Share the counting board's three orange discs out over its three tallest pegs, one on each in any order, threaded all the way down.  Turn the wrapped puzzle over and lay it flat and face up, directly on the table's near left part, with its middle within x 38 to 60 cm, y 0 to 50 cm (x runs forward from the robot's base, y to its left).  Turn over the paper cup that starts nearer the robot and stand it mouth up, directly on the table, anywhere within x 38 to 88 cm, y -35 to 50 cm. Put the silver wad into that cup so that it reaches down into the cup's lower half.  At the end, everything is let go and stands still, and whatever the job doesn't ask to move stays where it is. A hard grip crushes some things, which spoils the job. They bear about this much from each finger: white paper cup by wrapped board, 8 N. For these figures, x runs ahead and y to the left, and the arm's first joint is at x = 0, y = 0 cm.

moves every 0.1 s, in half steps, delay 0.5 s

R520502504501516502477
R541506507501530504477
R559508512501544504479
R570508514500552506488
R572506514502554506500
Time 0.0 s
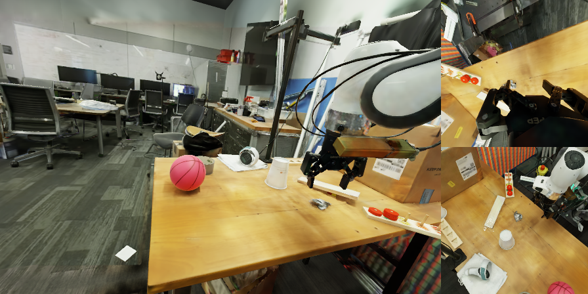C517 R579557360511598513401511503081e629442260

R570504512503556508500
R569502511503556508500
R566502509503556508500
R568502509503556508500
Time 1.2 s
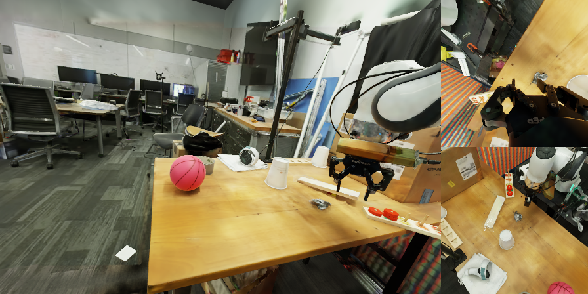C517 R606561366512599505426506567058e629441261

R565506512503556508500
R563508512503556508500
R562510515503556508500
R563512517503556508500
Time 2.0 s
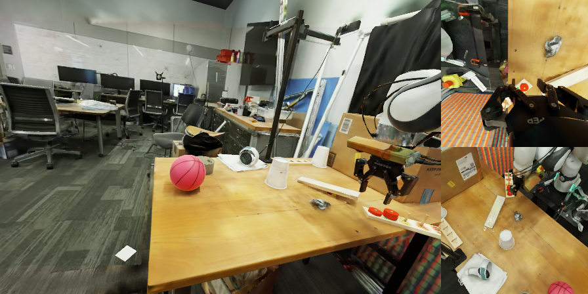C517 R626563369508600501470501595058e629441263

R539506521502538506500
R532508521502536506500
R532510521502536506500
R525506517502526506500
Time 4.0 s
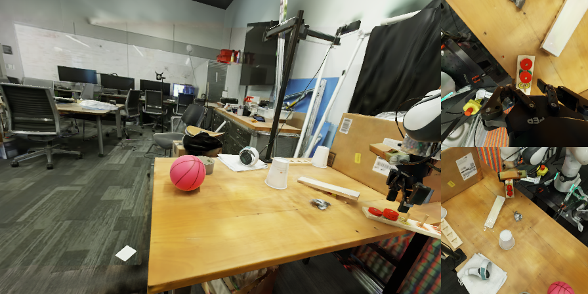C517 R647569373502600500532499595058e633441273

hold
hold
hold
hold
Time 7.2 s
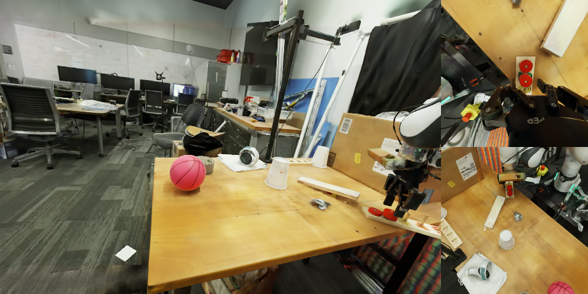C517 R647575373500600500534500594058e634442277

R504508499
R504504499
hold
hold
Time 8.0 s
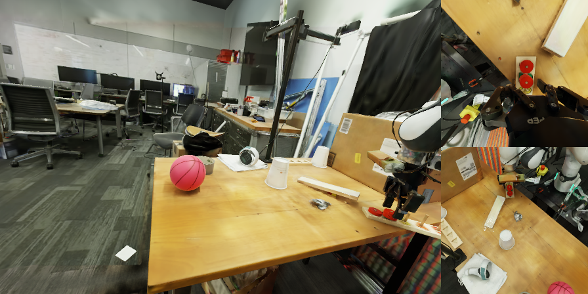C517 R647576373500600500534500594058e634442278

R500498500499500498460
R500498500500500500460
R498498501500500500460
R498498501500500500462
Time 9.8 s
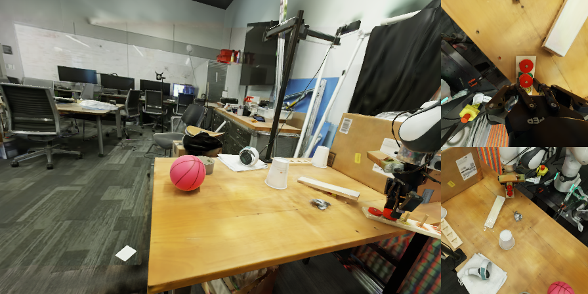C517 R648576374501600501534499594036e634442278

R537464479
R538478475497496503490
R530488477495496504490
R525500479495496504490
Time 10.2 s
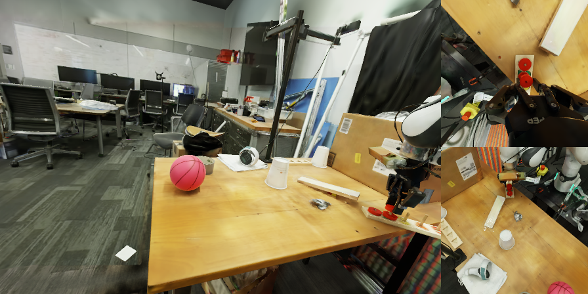C517 R648571374502600502535498594036e633441274

R519506481495496504490
R517510482497494503490
R514516485497494503490
R512520485497494503490
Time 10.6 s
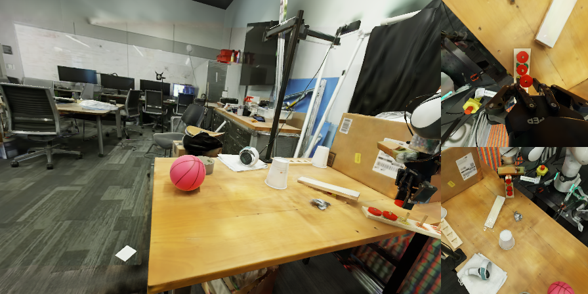C517 R654567373503600502536497593036e633441271

R511524490497494503490
R510522492497496503490
R509520495
R508516497
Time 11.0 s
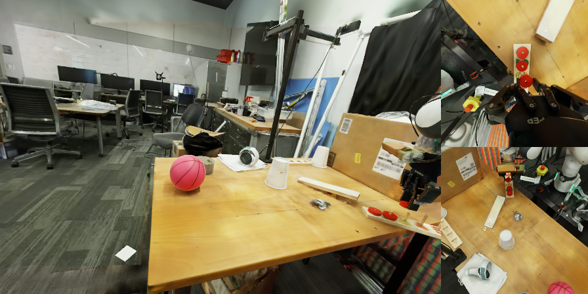C517 R656567371502600501536498593036e633441270

R506512500
R506510500
R506510500
R506510500
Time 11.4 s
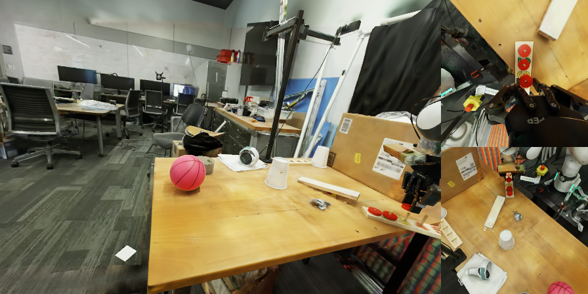C517 R656568370502600500536499593036e633441271

R503508501
R499506503
R494502502
R494498502
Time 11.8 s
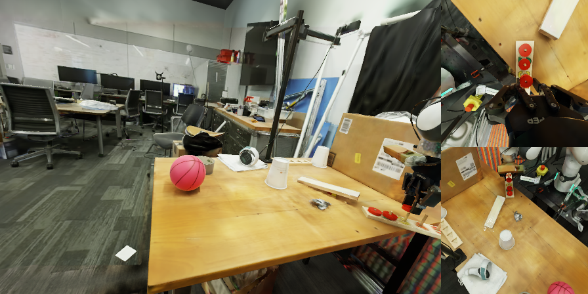C517 R657569370501600500536500593036e633441272

R494496502
R496496501
R498496501
hold
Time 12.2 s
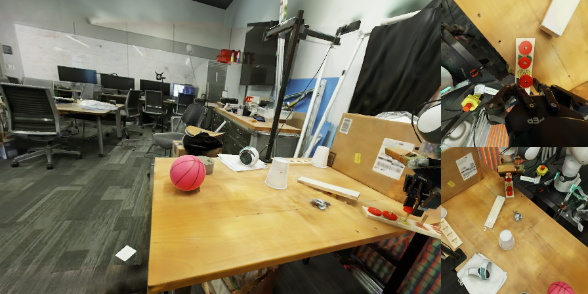C517 R658570370501600499534500594036e634441273

hold
hold
hold
hold
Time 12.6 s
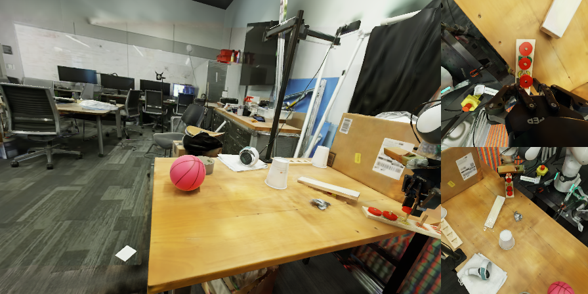C517 R657570370501600499534500594036e634441273

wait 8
R499502496500500500490
R499504496
R499506496502500499490
R499508496
R499508496
R499508498
R500508500
R500510500504500499490
R500512500
R499514498
R500510500
R500508500
R501506502
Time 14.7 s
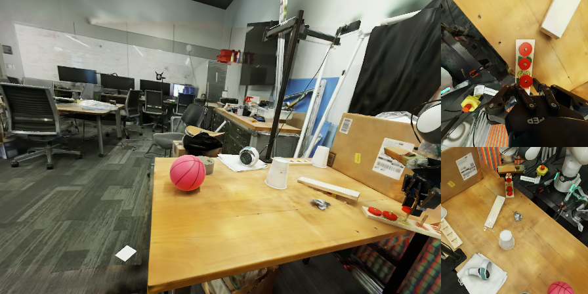C517 R657570370501600500534499594036e634441272

R501504502
R501504502
R501504502
R501504502
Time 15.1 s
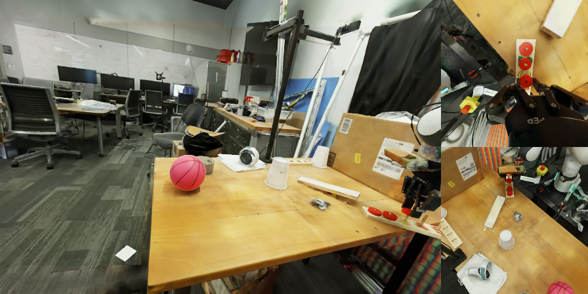C517 R657572370501600501534499594036e634441272

R501504502
R501504502
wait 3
R501508504
R502514506496502501490
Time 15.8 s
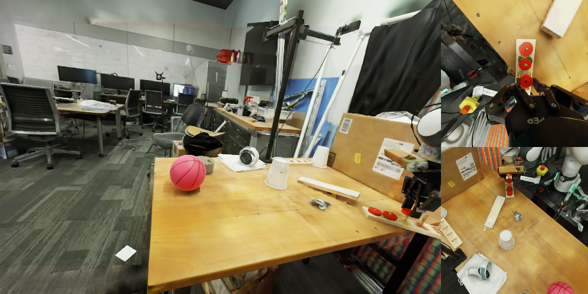C517 R657572370501600502534498594036e634441273

R499520509
R498522513
R498518518
R496514520
R496508520
R498502518
R499500515499500498523
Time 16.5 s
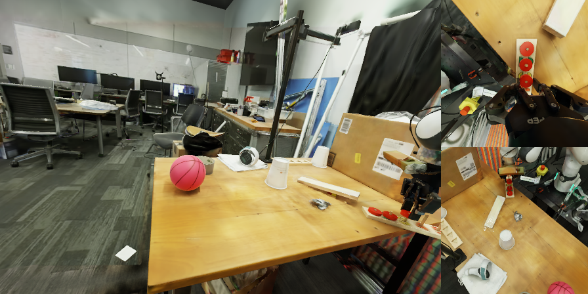C517 R657574370501600501535499594036e635442275

R500498513499500498523
R499496511499500498523
R499496511499500498516
R501496508499500498508
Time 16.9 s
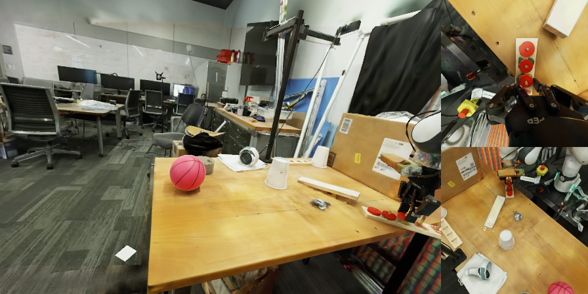C517 R657577371500600500535500594036e636442277

R501498504
hold
R503500497
R503500497
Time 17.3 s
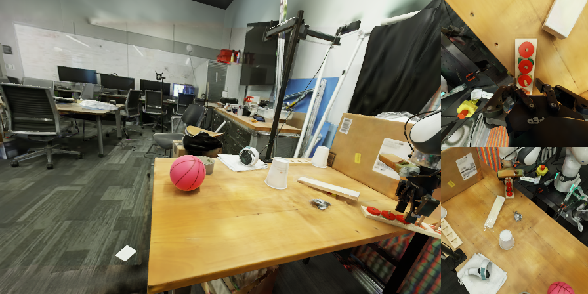C517 R656577372500600501535499594058e636442278

R503500495
R503498495
R503498495
R493492498
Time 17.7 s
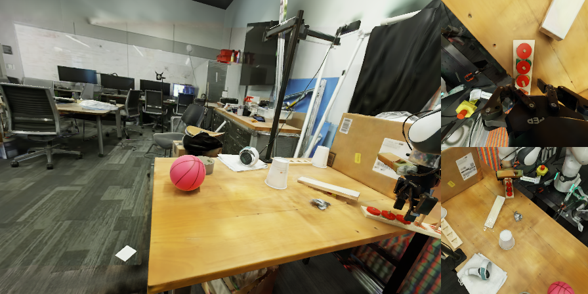C517 R656577373501600501535499594058e636442279

R484486501
R467488509
R458490512
R456492513
R461496509
R469502508
R475506506
R477510506
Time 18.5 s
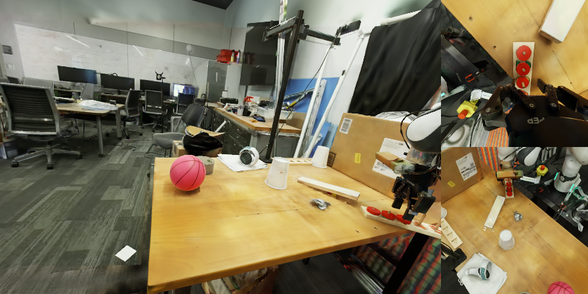C517 R654576374501600500535499594058e635442279

R483508506
R487512506
R491516505
R492518507
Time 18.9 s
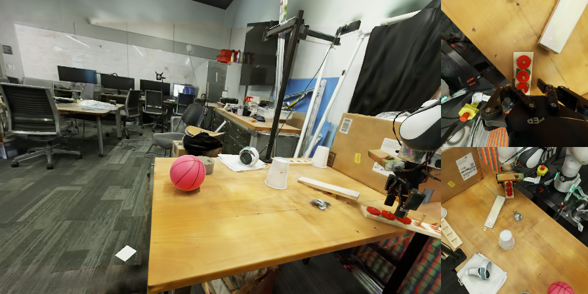C517 R649576375501600500535499594058e635442279

R492514507
R492510509
R493506511
R493502511
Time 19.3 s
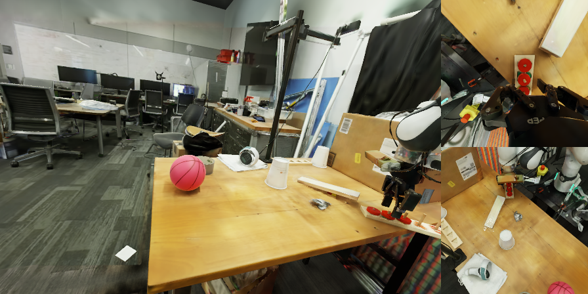C517 R648577375501600499535500594058e635442280

R495502510
R495502510
R494502508
R497504503
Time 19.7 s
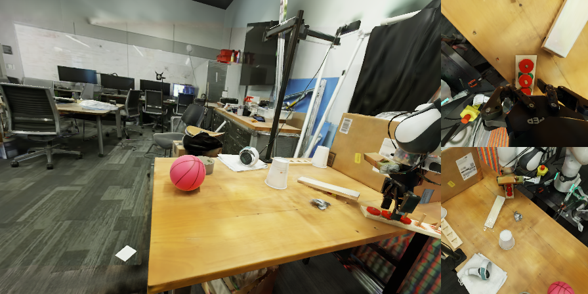C517 R647578375501600498535502593058e635442282

hold
hold
hold
hold
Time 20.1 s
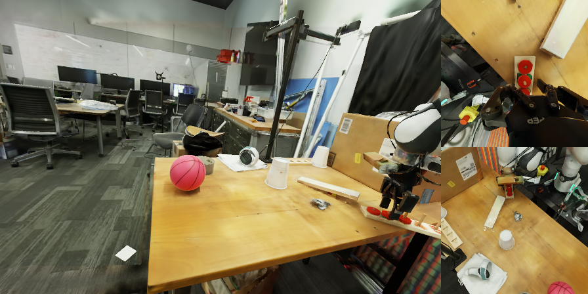C517 R647578376501600499535500594058e635443282

hold
hold
hold
hold
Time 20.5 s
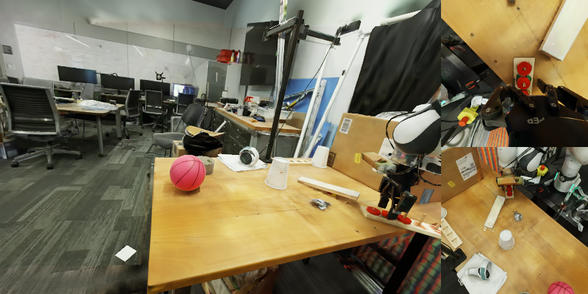C517 R647579376501600500535500594058e635443282

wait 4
R500496494
R500496487500498500500
R500496487
R501494491
R500494494
R501492496
R501494496
R501494496
R501494496
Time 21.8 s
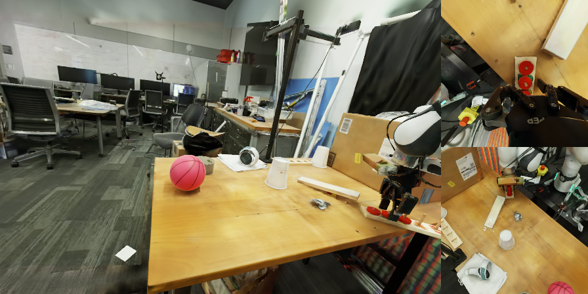C517 R647580375501600499535500594058e635443282

R501494497
hold
hold
hold
hold
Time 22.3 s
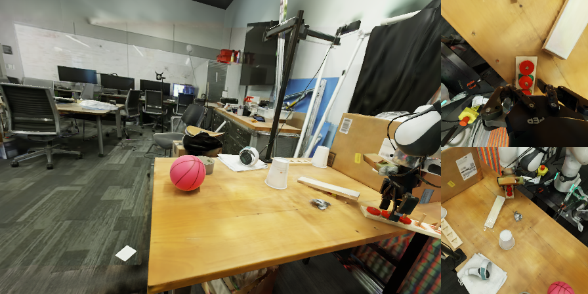C517 R647579375501600500535500594058e635442281

hold
hold
R498502501501500502460
R498502501501500502460
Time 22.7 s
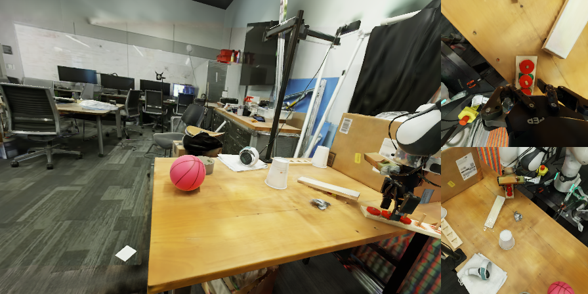C517 R647578374501600500534499594058e635442281

R498502501501500502460
R498502501500500500460
R498502501500500500462
R498502501500500500465
R498502501500500500465
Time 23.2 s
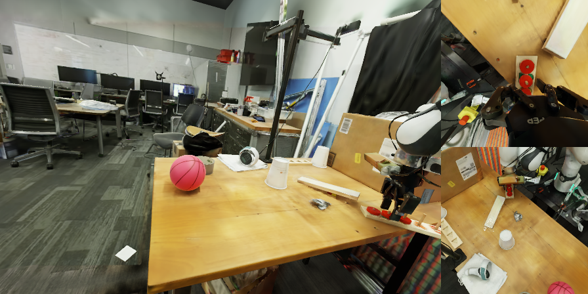C517 R647578374501600500534499594047e635442280

R498502501500500500465
hold
hold
hold
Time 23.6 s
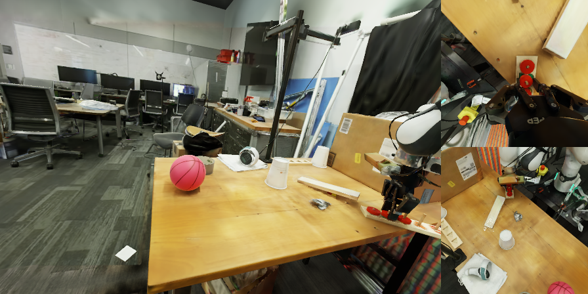C517 R647578374501600500534499594036e635442280

hold
R499494496
R497488491
R497476491
R499464492
R500452494
R502444493
R510438492
R521436493
R547440484
R568448475
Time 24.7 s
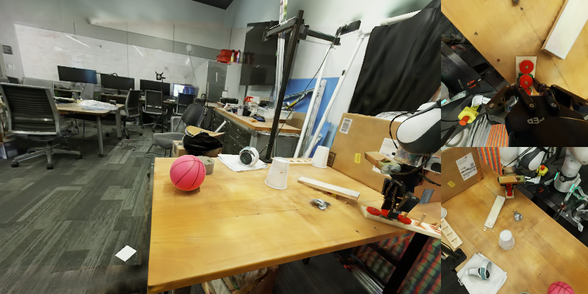C517 R646576374501600501534498594036e634442278

R563460474
R564470472
R558476472
R556480471
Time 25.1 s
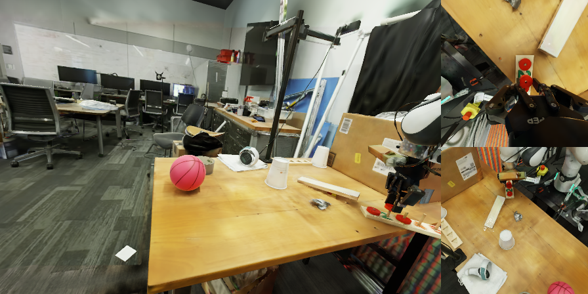C517 R648570374501600502534498594036e633441273

R552482472
R542482473
R535490478
R529496480
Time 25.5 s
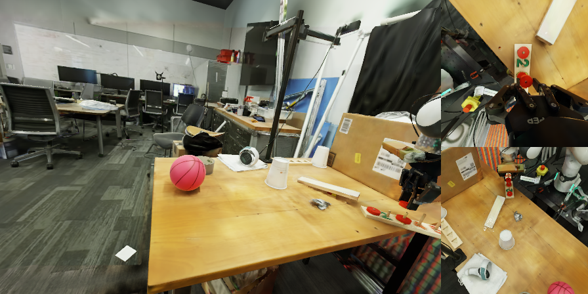C517 R657566371501600502534498594036e633441270

R527500480
R524498483
R523502486
R522506490
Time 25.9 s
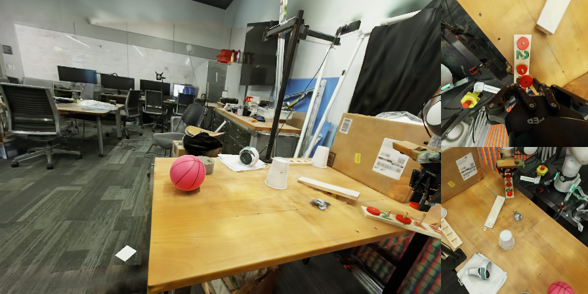C517 R662565370500600502534498594036e634441269

R523512492
R521510495
R522508497
R521504499
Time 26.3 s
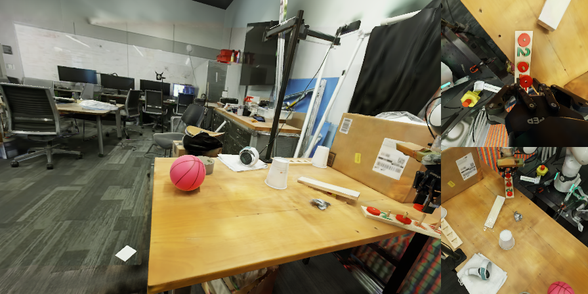C517 R663566368500600501534499594036e634441269

R521502499
R521502499
R521502499
R519502500
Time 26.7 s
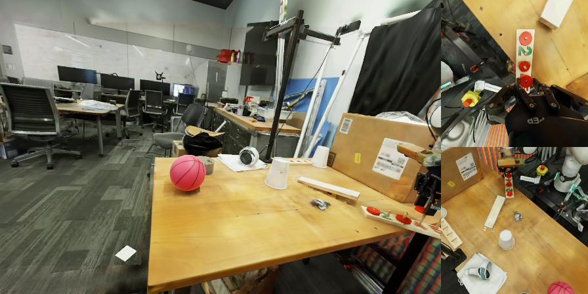C517 R663567367499600501534500594036e634441269

R513502502
R505500503
R501500504
R499498504
R499498504
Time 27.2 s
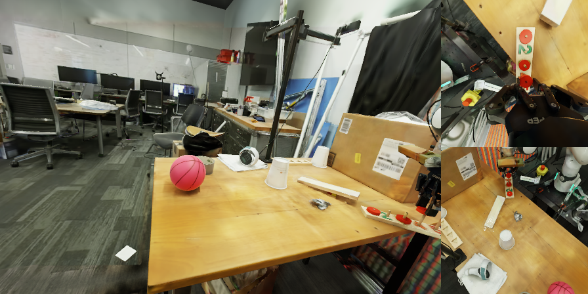C517 R665567367500600501534499594036e634441269

R499498504
R499498503
hold
hold
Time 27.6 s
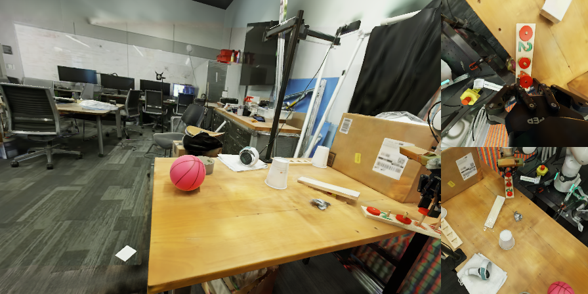C517 R666567367501600500534499594036e634441269

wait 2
R496500499
R493500498
R495500497
R495502497
R497504497
R497504497
R497504497
R497504499
R497506499
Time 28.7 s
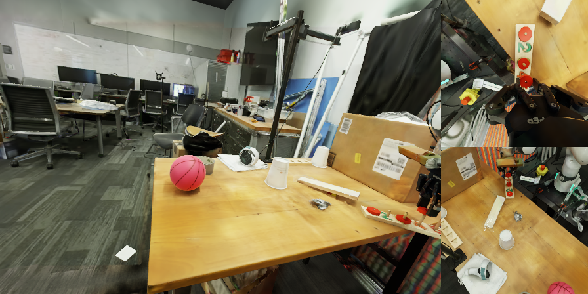C517 R666567368501600500533499594036e634441270

R497506499502502499490
R499508498
R500510500
R499510498
R499508498
R499506498
R499504496
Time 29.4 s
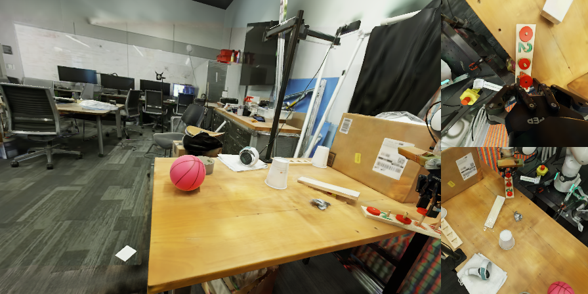C517 R666568367501600500533500594036e635441270

R499504496
R499504496
R499504496
hold
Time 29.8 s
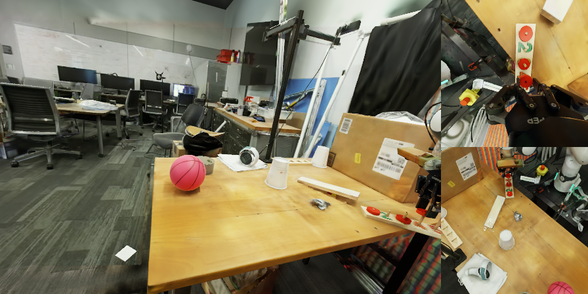C517 R666569368501600500533500594036e635441271

hold
hold
hold
R500496500
R500496500
